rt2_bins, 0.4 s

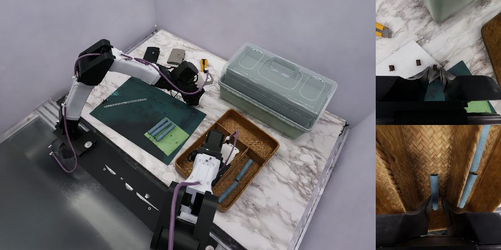R 198 -257 20, 31 -11 -94, -9 -99 8, 25. L 460 8 27, 59 -36 -72, -52 -85 0, 26. Camera -58 -349 831, 41 32 -85, 62 -79 0

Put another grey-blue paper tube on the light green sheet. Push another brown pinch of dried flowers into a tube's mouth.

0 128 128 128 128 128 128 175 129 128 129 128 127 128 175
